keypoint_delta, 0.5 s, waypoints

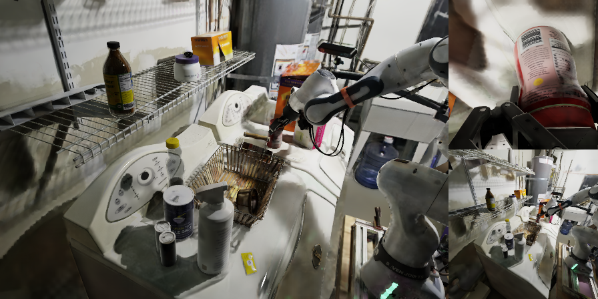R 263 547 1072, -35 87 36, -72 -1 -69, 69. Camera 630, 3 53 85, 100 -6 0

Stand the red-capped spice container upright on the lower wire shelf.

R489448490472500473530501528
